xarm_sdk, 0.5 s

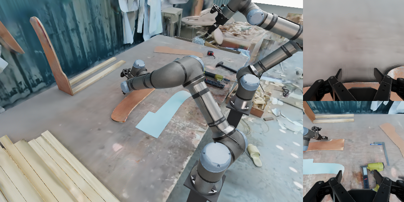R 374 -406 443, 51 2 -86, 3 -100 -1, 87. L 793 20 23, 42 1 -91, 4 -100 0, 88. Camera -11 869 872, 43 -64 -64, -82 -57 2
right.set_servo_cartesian([374.2, -405.9, 443.3, -179.5, -30.6, 1.3])
right.set_gripper_position(847)
left.set_servo_cartesian([792.9, 20.5, 23.1, 180.0, -24.7, 2.1])
left.set_gripper_position(850)

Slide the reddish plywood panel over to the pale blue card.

left.set_servo_cartesian([792.0, 18.2, 15.1, 179.9, -24.8, 2.1])
